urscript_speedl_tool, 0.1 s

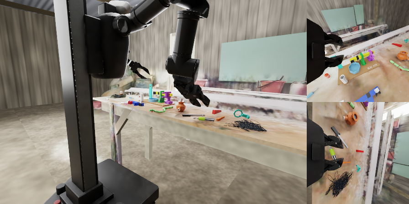R 281 174 851, 62 61 50, 71 -15 -69, 40. L -53 20 1385, 78 57 27, -58 82 -7, 38. Camera 258, 0 18 98, 100 0 0

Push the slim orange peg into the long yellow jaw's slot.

speedl(in_tool([-0.021, 0.050, 0.031, 0.04, -0.08, 0.10]), a=5) # right
rq_move(145) # right
speedl(in_tool([0.000, 0.000, 0.000, 0.00, 0.00, 0.00]), a=5) # left
rq_move(150) # left
